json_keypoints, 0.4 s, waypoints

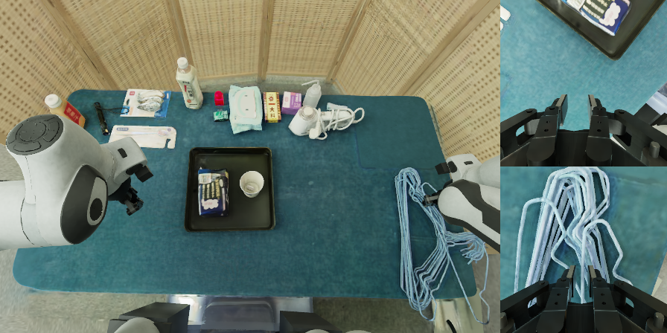R 447 -597 61, 0 0 -100, 23 -97 0, 16. L 363 247 238, -1 0 -100, -76 -64 1, 26. Camera 217 -39 882, 35 1 -94, 6 -100 1
{"right": {"points": [447.1, -597.4, 180.7, 442.9, -579.7, 60.8, 451.0, -614.4, 60.7]}, "left": {"points": [363.7, 246.8, 357.8, 345.3, 231.8, 237.9, 380.2, 261.3, 237.6]}}

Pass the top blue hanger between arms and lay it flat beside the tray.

{"right": {"points": [447.3, -597.2, 180.8, 444.9, -587.1, 60.8, 449.5, -606.5, 60.7]}, "left": {"points": [363.6, 247.0, 357.7, 345.2, 231.9, 237.9, 380.3, 261.4, 237.6]}}
